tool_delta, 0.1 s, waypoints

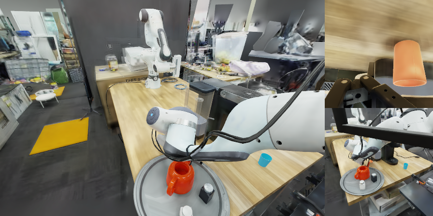R 148 498 550, 53 71 47, -68 2 74, 78. Camera 531, 0 50 87, 100 -1 0

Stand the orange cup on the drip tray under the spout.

R506504503499502501444
